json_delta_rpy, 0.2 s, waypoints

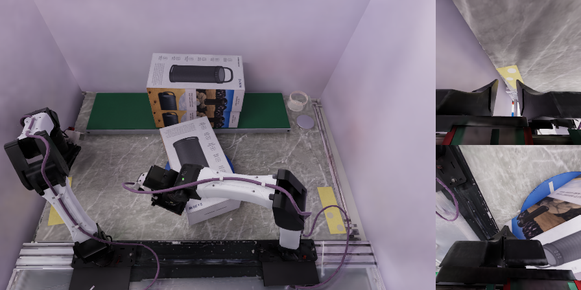R 119 74 125, 13 36 -93, 95 -32 0, 0. L 297 512 49, -14 11 -98, -22 -97 -7, 46. Camera -184 -18 956, 55 -6 -83, -4 -100 5

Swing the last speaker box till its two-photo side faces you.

{"right": {"position": {"x": -15.9, "y": -70.3, "z": 11.0}, "rotation": {"roll": 0.4, "pitch": 0.3, "yaw": -1.8}}, "left": {"position": {"x": -1.4, "y": -1.6, "z": 5.2}, "rotation": {"roll": 0.3, "pitch": 0.9, "yaw": -1.4}, "grip": 0.52}}
